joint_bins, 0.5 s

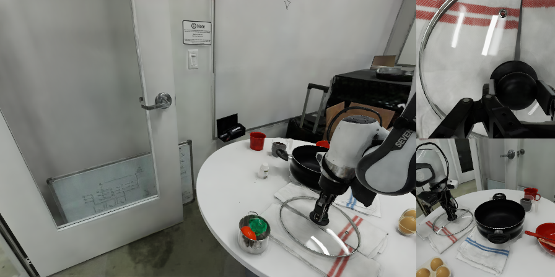R joints 15 52 -1 -122 4 175 5, 502 122 55, 0 0 -100, -10 100 0, 46. Camera 329 711 578, 72 -52 -45, -58 -81 1

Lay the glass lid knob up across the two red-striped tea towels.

131 128 126 129 128 126 130 255
